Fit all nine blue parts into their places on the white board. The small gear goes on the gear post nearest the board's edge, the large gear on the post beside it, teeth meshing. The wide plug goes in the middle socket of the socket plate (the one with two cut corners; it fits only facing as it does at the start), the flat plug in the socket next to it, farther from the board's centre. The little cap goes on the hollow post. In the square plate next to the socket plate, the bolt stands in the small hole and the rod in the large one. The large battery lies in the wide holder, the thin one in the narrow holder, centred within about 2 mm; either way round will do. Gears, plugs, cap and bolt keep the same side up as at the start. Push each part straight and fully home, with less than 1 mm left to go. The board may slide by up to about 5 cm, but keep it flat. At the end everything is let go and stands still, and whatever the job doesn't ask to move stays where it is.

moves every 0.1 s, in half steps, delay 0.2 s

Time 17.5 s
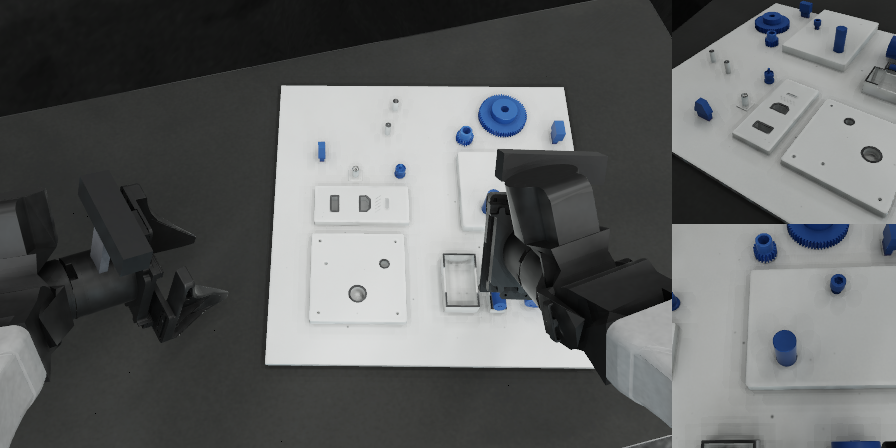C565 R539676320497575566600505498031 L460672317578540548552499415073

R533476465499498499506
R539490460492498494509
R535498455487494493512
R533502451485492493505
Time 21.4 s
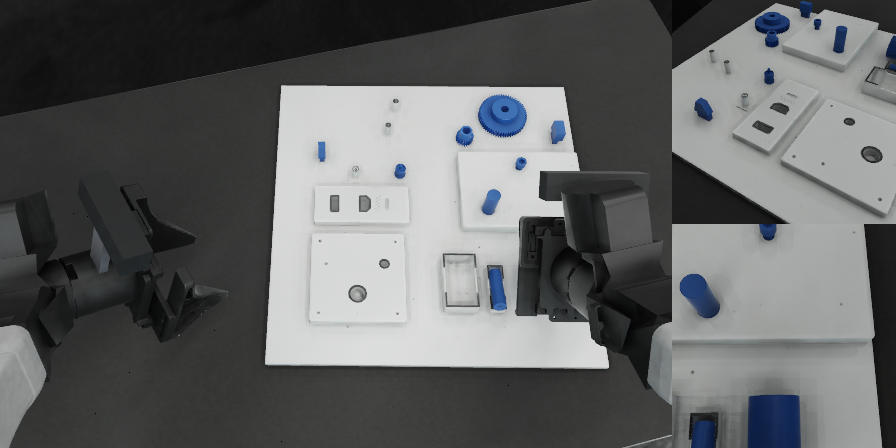C565 R552682314502582557600499498054 L460672317578540548552499415073

R494510539510498502500
R494512534510498502500
R494512531507498502500
R495516527507498502500
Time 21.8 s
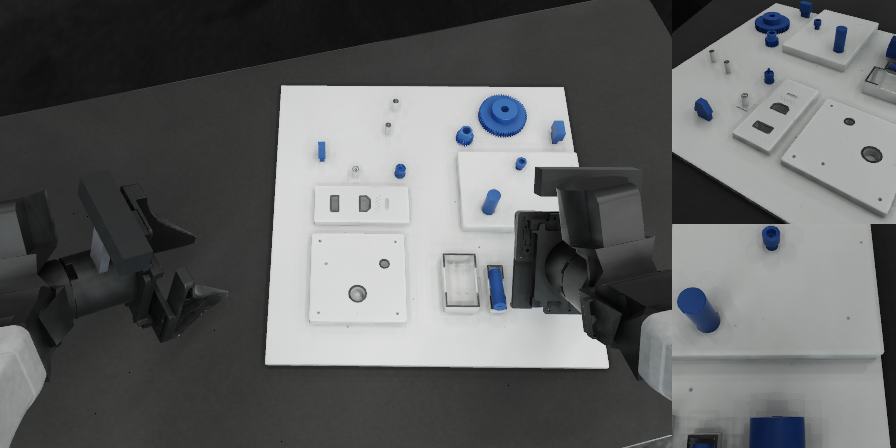C565 R551684317502581559600499498054 L460672317578540548552499415073

R497518523
R495516521506498500500
R497518517
R497518514
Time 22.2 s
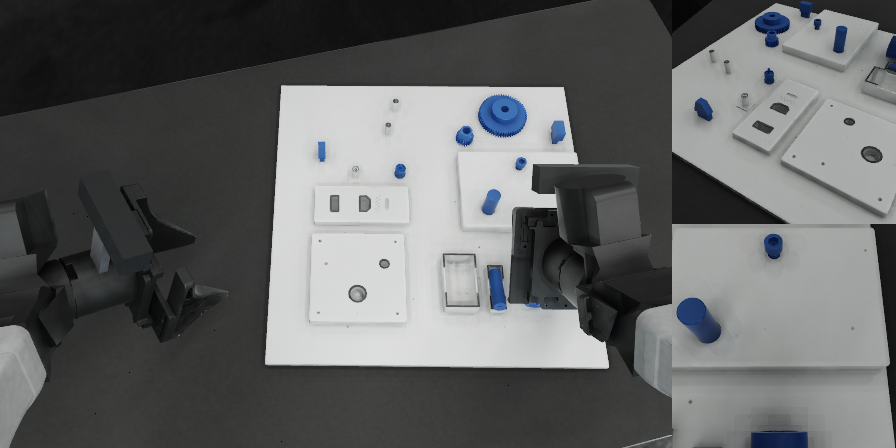C565 R551685319501580560600500498054 L460672317578540548552499415073

R497516511
R497516508
R497514508
R498516507
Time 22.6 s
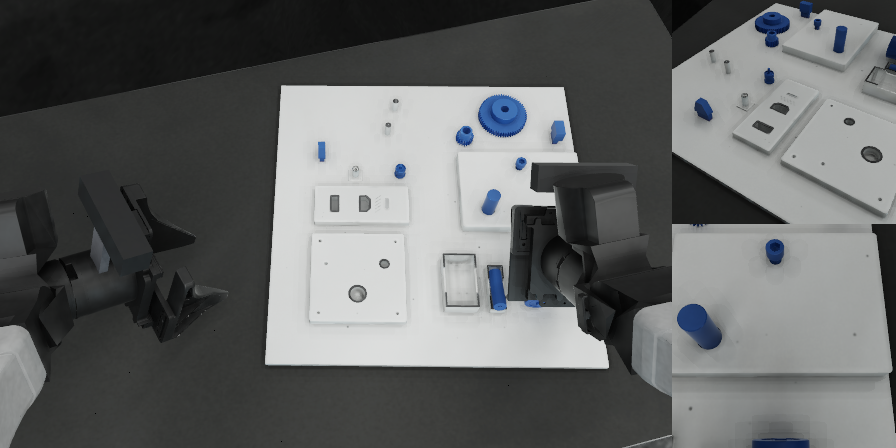C565 R551686320501579561600500499054 L460672317578540548552499415073

R499514504
R499510501
R500506497
R500506494
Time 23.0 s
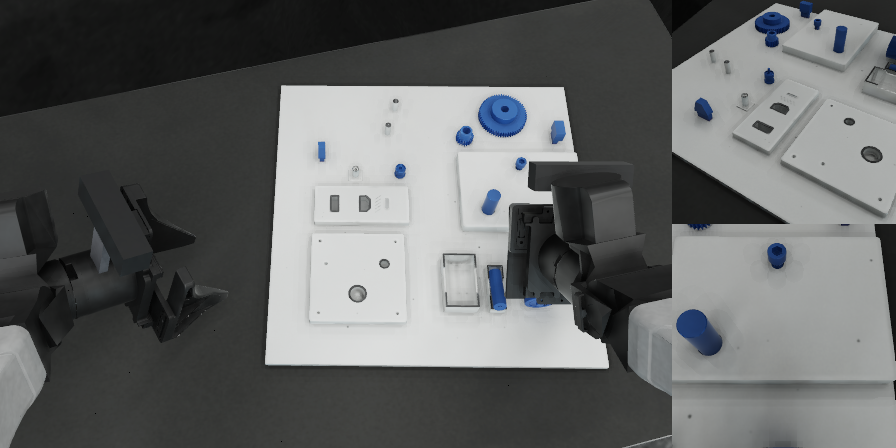C565 R551687321501579562600500499054 L460672317578540548552499415073

R500508494
R500506494
R500504497
hold
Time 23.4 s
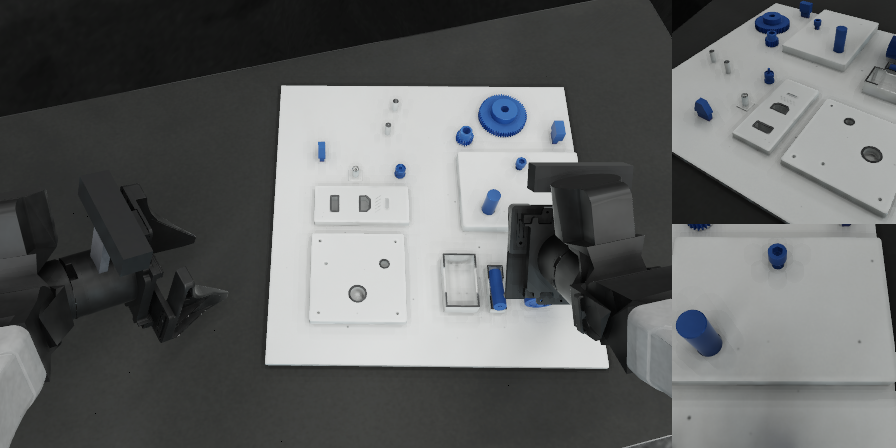C565 R551687321501579562600500499054 L460672317578540548552499415073

hold
hold
R500500500500500500479
R499498501500500500479
R499498501500500500490
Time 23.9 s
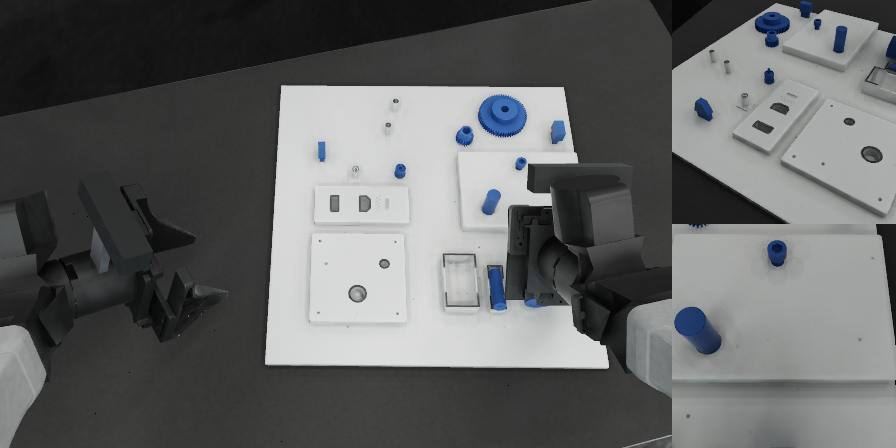C565 R551687321501579562600500499049 L460672317578540548552499415073

hold
R499498501500500500468
R500498503500500500468
R499498501500500500472
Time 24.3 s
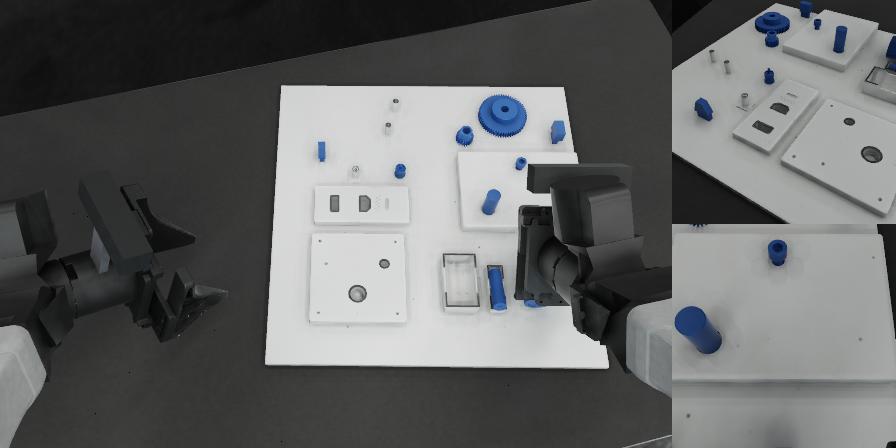C565 R551688321500579562600500499031 L460672317578540548552499415073

R499498501500500500472
R500498503500500500472
R499482504506500500490
R497466508510500502490
R497446511517500503490
R498424516523500506490
R498404516528500506490
R497396514531500506490
R477418508514500503490
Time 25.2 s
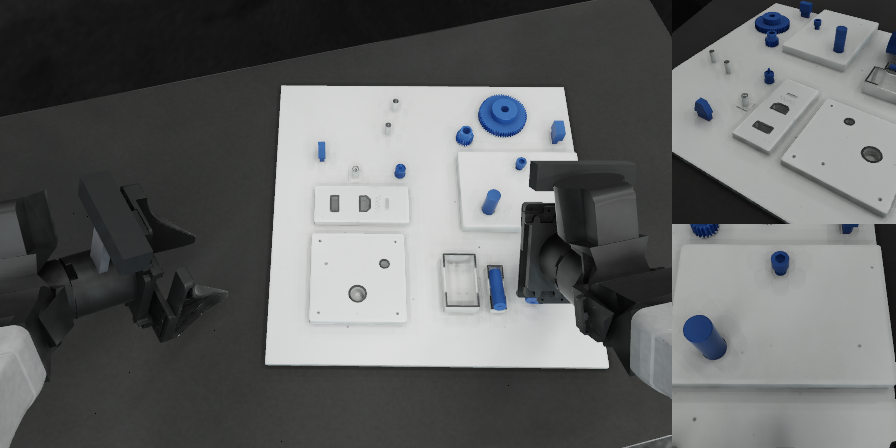C565 R550684322500577564600501499029 L460672317578540548552499415073

R458444499496500501490
R434464492476502498490
R421478487463506497490
R433502476458510494490
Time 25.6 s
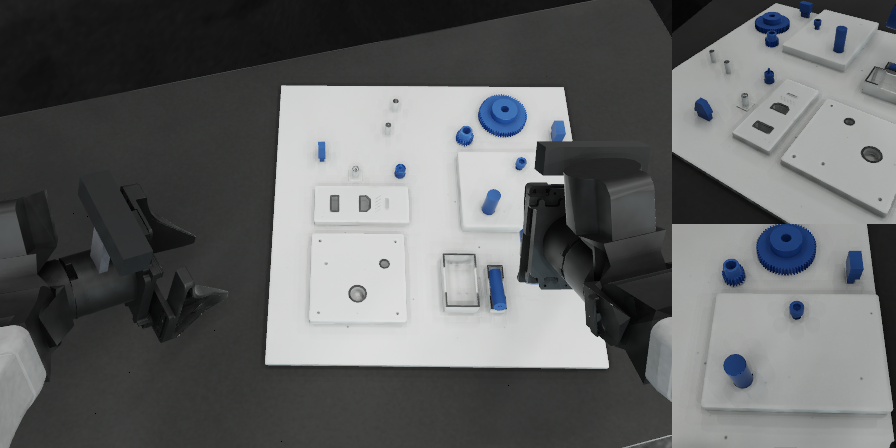C565 R546674324496572569600503502029 L460672317578540548552499415073

R450516465456514492490
R475528463468516492490
R485528470480514494490
R498516480490514496490
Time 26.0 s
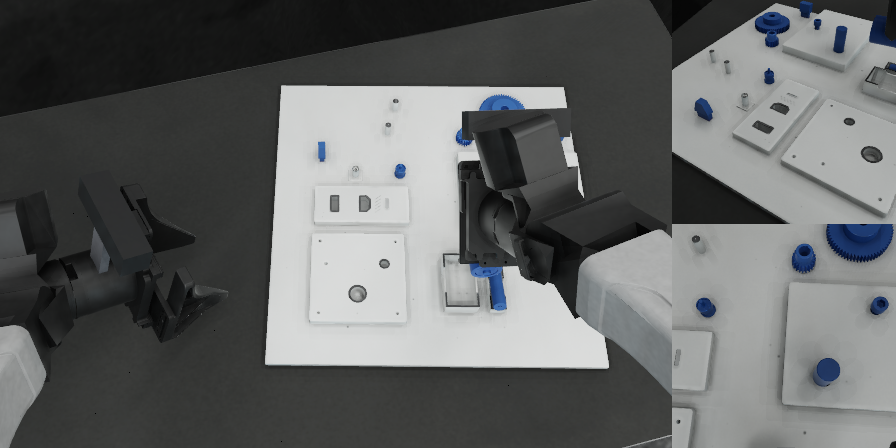C565 R532674324495583556600503505029 L460672317578540548552499415073

R497512491496512496490
R499514496499510496490
R499514496499510496490
R499514499500508497490
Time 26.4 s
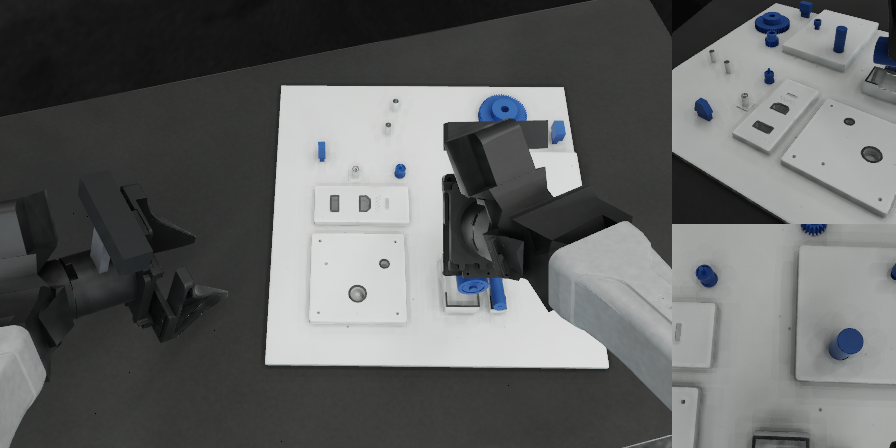C565 R529678322498586550600501502029 L460672317578540548552499415073

R500516500501508499490
R501516501503508497490
R501518501504508499490
R503518503504508499490
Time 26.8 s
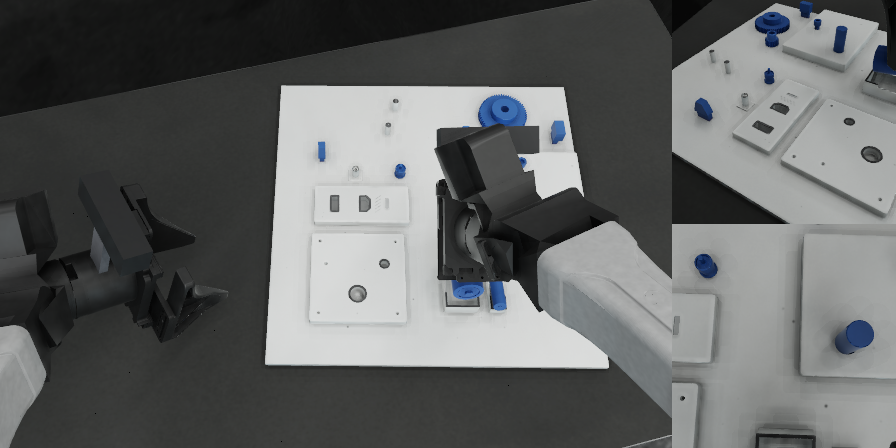C565 R528680321498587549600501502029 L460672317578540548552499415073

R501514504504508499490
R501510507504508499490
R501504507506508500490
R503502506506508500490
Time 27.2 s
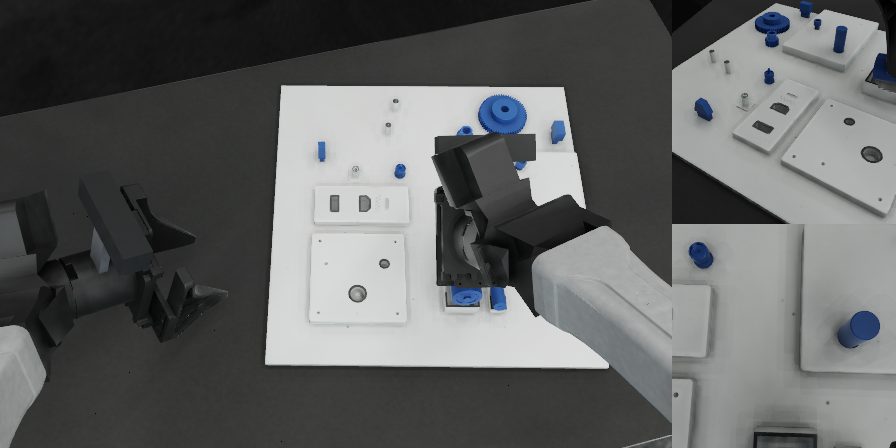C565 R528682320499587548600500502029 L460672317578540548552499415073

R503502503504508499490
R503500503504508499490
R503500503504506499490
hold
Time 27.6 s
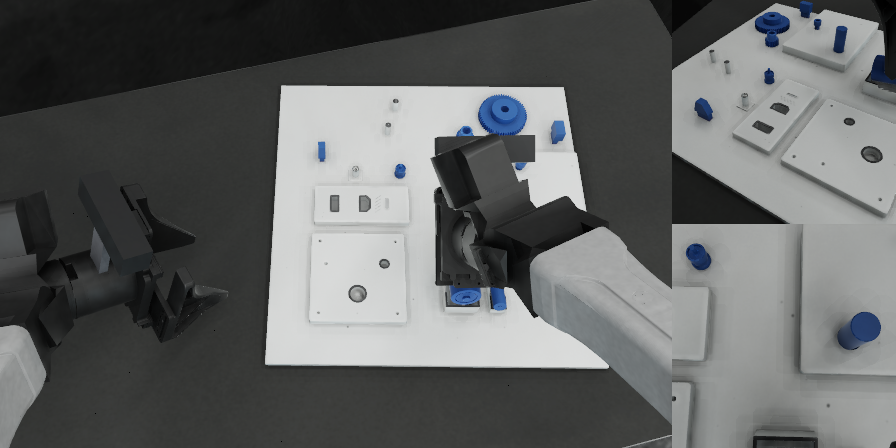C565 R528683321499587549600500501029 L460672317578540548552499415073

hold
R500496503
R499494501
R499496501
